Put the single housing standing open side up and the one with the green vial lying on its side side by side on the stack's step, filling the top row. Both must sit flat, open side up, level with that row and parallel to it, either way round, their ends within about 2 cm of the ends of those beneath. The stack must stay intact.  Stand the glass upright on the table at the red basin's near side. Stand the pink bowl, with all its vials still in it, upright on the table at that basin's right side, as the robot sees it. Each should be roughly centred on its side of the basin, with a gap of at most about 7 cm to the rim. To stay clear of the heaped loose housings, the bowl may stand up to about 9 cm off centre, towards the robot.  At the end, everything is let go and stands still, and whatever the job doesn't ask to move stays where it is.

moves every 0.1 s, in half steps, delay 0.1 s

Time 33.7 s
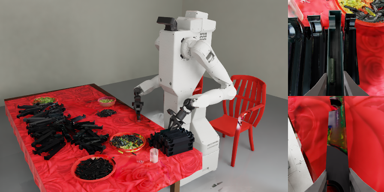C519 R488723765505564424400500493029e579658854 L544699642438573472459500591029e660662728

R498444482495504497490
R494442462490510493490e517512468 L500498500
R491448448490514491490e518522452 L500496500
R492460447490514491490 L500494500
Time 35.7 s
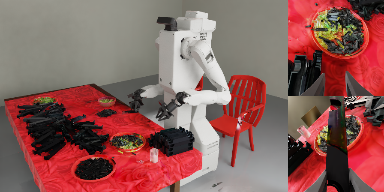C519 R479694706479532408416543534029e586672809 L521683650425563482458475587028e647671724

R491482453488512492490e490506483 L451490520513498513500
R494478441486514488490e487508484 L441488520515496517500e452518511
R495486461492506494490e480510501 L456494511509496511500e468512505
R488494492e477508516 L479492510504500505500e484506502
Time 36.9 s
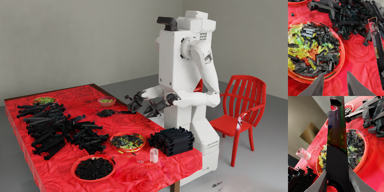C519 R476689689468525409429558541029e578675808 L500679658414550489462452579032e630676730

R498488477494502498490 L469492510507498507500
R487496491496506499490 L470494509507498507500
R490492486495506497490 L451490515513498513500
R499490480495504497490e479506505 L438486524515496517500e462506506
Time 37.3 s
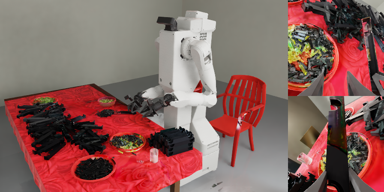C519 R476687686466522409430559540029e575676808 L494678660412546490463447576032e624677733

R498492482495504497490e470508516 L431486524517496518500e456506509
R496494488 L452488518511500512500
R488502504 L464492507508496510507
R494500501 L464492510508496510507e495506482
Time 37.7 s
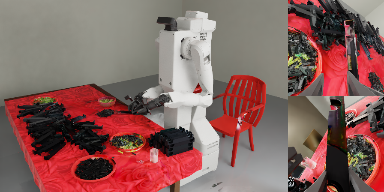C519 R476686683466521408432561540029e572677809 L484676664408538492468437571035e618678733

Re478504522 L466496511509498508500e505508467
Re473504525 L472494513506502506500
R498500503 L483496496502498504500
R494500506 L485498504e513504466
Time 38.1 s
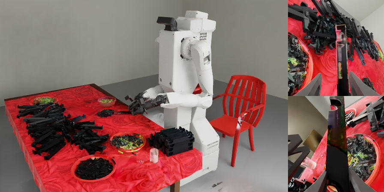C519 R476687683466521409432561540029e570678811 L478675665406534492470433567038e617679729

L486496507504498505500e521506454
L487498505
Re483502518 L490502493501498503500
Re481502518 L486498503e503504473
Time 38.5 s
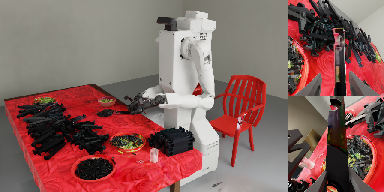C519 R476686683465520409433562540029e569678812 L476675666405531492471431566038e619680724

L489496505e512502467
R494502506 L498498503
L504502491
hold
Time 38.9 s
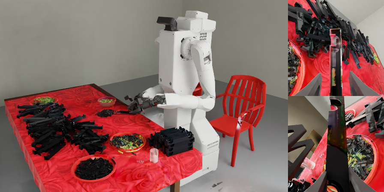C519 R476686683465521409432561540029e568678813 L474674667405530492473429565038e620680721

hold
hold
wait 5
L490502501
L478504500
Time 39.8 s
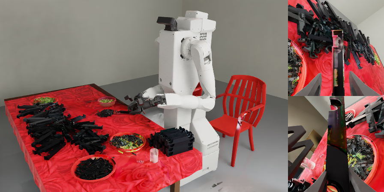C519 R476686683465521409432562540029e568678813 L474674667405530492472429565038e619680720

L467506502
L466506501e481506475
L470506502e486504474
L486502500
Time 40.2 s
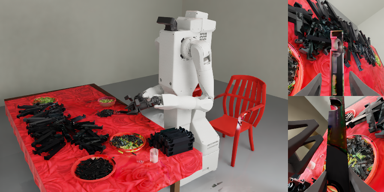C519 R476686683465521409432562540029e568678813 L467676669405530493473429565038e616681719

L491504496
L488504499
L484506502
L484504502
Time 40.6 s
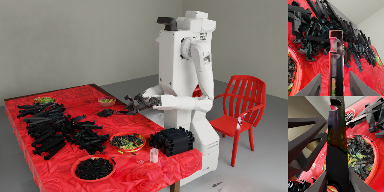C519 R476686683465521409432562540029e568678813 L466677668405530492472429565038e614681717

L486504503e493502486
L489504502e497502486
L491504503
L497502498500500500461
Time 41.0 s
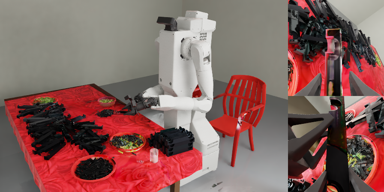C519 R476686683465521409432562540029e568678813 L463678670405530493473429565038e613681716

L498500499502500501461
L498498499502500501476
L500498500500500500478
L500498500500500500478
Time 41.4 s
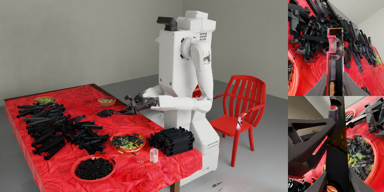C519 R476686683465521409432562540029e568678813 L463679669405530492472429565022e613681716

L500498500500500500478
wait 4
R500500500500500500519
R500500500500500500519
R500500500500500500518
hold
hold
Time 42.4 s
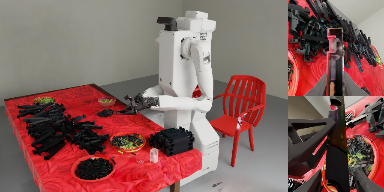C519 R476686683465521409432562540046e568678814 L463679669405530492472429565022e613681716

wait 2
R501500503
R502500504
R507496522
R512492539
R514494562503502499500
R508500578
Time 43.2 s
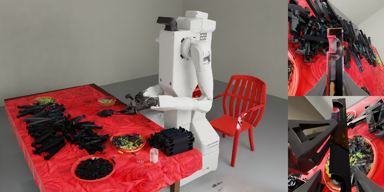C519 R477684689464520409432561540046e570676818 L463679669405530492472429565022e613681716

R507500565504502498500
R498504564505502496500 L507502497498502499490e509500487
R487504566505504496500 L514504497498502496490e516500484
R478500572506504499500 L519506493496502495490
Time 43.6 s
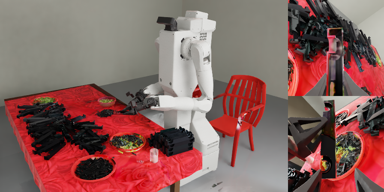C519 R476684702462523410434562544046e573673827 L464679669405531492472430565022e614681715

R478506572507504500500 L529504493493502493490
R476510571508504498500 L539506492491504489490
R474510571507504497500 L547512491488504485490
R484504545 L533510491492502490490
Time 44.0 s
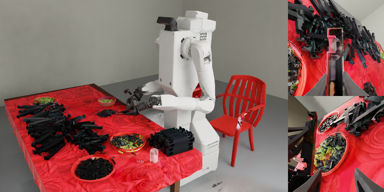C519 R470685716460527413436560548046e574670834 L470679667407537493469436570022e618681711

R484506545506502499500 L540510491492504487490
R480506554505504496500 L553512490488504482490
R469506571507506497500 L564512488486506481490e562486450
R482508548506504499500 L544512489489504488490e551486450
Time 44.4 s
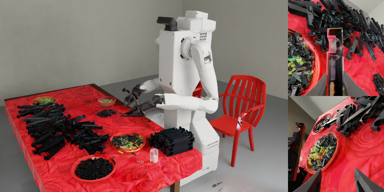C519 R465686726457531415439559553046e574669838 L478681665411545491464444575022e625680707

R485506543506502499500 L546512490489506488490
R479504553505502496500 L554514488487504484490
R469506571507504497500 L563514492486506481490
R482506548506504499500 L545514494490504486490e548478446
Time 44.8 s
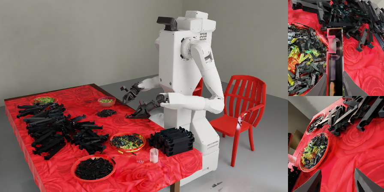C519 R460687737455534418441558556046e574667843 L487683663416553491462454580022e634677698

R487508544504502498496 L545512487488504485490e550474433
R481506553505504496500 L553510485485506483490
R468508573508506498500 L562508484483506482490
R480508547506504499500 L543510493492504487490e543470447
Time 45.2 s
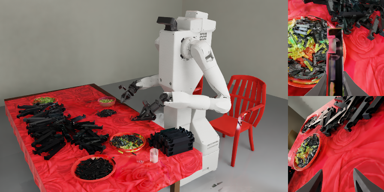C519 R455688747453538420443556560043e573665847 L497684659422561487459466585022e643672688

R483508544504502498500 L544514499493504486490e546462435
R479506553505502496500 L554512491488508482490
R468510573508506498500 L563508475481506482490
R482508548506504499500e499492512 L544510489489504488490
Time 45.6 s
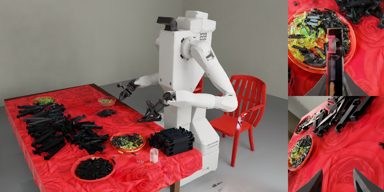C519 R450688758451541423445554563043e572663850 L506686656428567484459477588022e651665679

R485508543505502496500 L545516497491504484490e537454438
R479508553505504496500 L552512494490504483490e541442421
R466506571507506497500 L568512485483508479490e550426411
R482510548506504499500 L552506477484506484490e536438425
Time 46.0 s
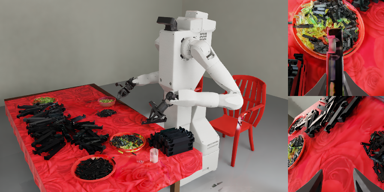C519 R445689768449544426448553567043e572661853 L514689656435573481459487590022e657658671

R483508544506502499494 L546510490490506486490
R479508553505504496495 L541510494492504487490
R469506571507506497500 L545510497490504486490e523450455
R479508549506504499500 L532508500495502489490e515454450
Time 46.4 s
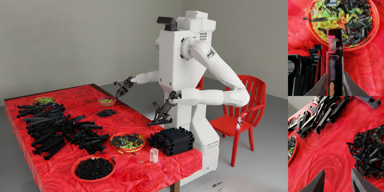C519 R440690778448547429451551570037e570660856 L522691653441577477460497592022e663649661

R483508544504502498500 L522504496496504492490
R479508553505502496500 L517500492493502496490
R469506571507506497500 L513500495495502497490
R478506550506504499500 L510500499e502476472
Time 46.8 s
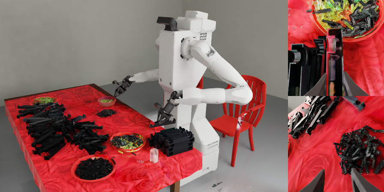C519 R436691789446550432453549573037e568658860 L526691653444579476462501592022e664643655

R481506545504502498500e486486524 L507502500e500476468
R479508553505502496500
R469506571508506498500 L498496499
R475506551506504499500
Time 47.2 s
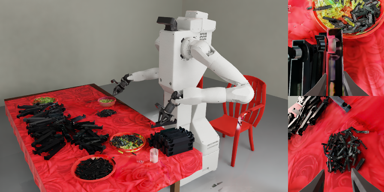C519 R431692800445553435456547576037e565656864 L528692653445580476463502593022e665640651

R483506544504502498495 Le496490485
R479508553505504496495 Le496488481
R469508571508506496500
R475504551506504499500 L501498496
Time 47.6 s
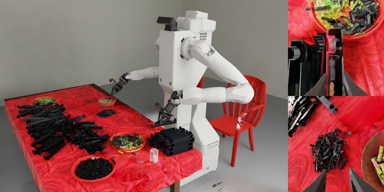C519 R426694810444556439459545579033e562654867 L527692653444580477463501593022e664640650

R479504546506502499500
R476504554506504499500
R469506568507506497500
R477506552507504497500
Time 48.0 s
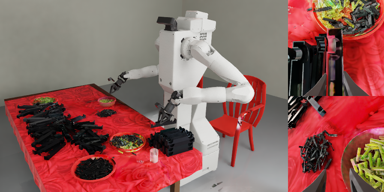C519 R421695820443559443462543582033e559652869 L527692653444580476463501593022e664639649

R479504546504502498500 Le496490485
R476502554504504498500 Le496488485
R469506571507506497500
R476502554506504499500
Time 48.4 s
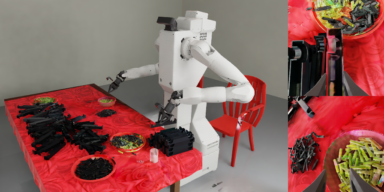C519 R416696831442561446465541584033e555651872 L527692653445580476463502593022e664638648

R479504546506502499494
R475504555507504497494
R472506563507506497500
R474500553507504500500
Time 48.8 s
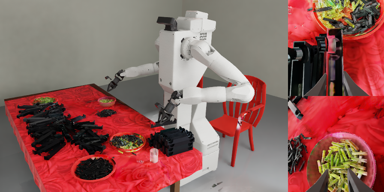C519 R412697841442564450468538587027e551648875 L527691653444580476463502593022e664638648

R480502537506502499500
R483504532
R484500530503502499500
R487502530
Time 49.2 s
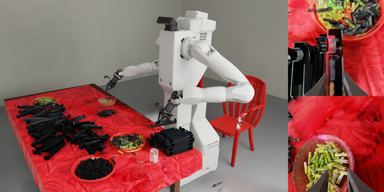C519 R409698848442566453470536588027e548647877 L527691652444579476463502593022e664638648

R489500524
R489498517503502499500 Le497494491
R489498517 Le497494491
R490496515
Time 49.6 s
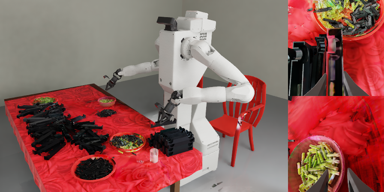C519 R407698851441567454471535589027e546646878 L527692653444580477463501593022e664638647

R490498515
R492498516503500499500
R495498511
R497496505
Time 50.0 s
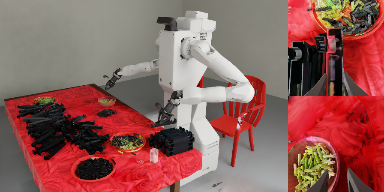C519 R406698854442568455471535589027e545645878 L527692653444580476463501593022e664637647

R498498503
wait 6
R496510495 L501502496
R493520488 L501504491
R488540478 L505508479
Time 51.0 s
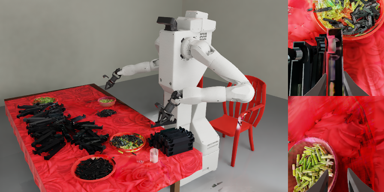C519 R405700854442568455471534589027e544646878 L527691653444579476463501593022e664636646

R484552467 L506510473
R486536478 L507510476
R487528484 L508516484
R487528487 L506516484
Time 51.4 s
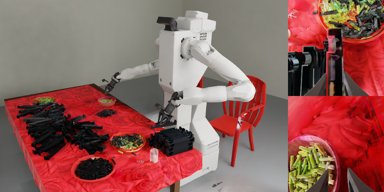C519 R403707849442568455471535589027e541649875 L527692648443579476463502593022e664634644

R491534482 L508518484
R495528482 L508516484
R497522491 L506516487
R498520492 L504516491
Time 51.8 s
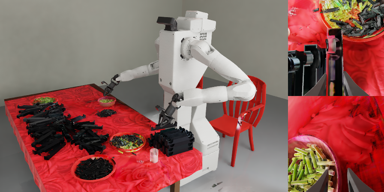C519 R402713847442567455471534589027e539651874 L528694646444579476463501593022e664633643

R500520493 L506518492
R501516491 L503514492
R500512493 L504516493
R502512494 L504518498
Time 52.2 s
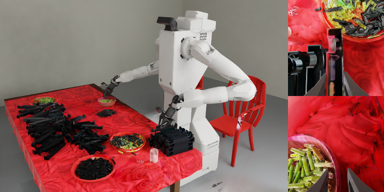C519 R401715846442568455470534589027e538651873 L528696644444579476462501593022e664633643

R501510496 L504516498
R502508497500502500473 L503510499
R502504497500502500473 L501508498
R502504497500500500487e501494506 L502506501
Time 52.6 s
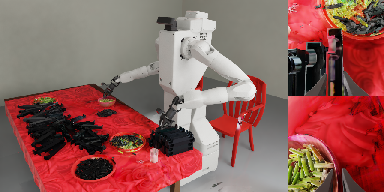C519 R401716845441567455470534589008e538652873 L528698643444579476463502593022e664633643

R503506499500500500492e500494507 L503506499
R504506498500500500492 L502504501
R506506499499500497492 L502504501
R504506498
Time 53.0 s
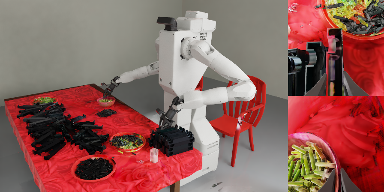C519 R401716845440567455471534589008e538651873 L528699643444579476463502593022e664633643

R503506499
R503506499
R503504499
hold
hold
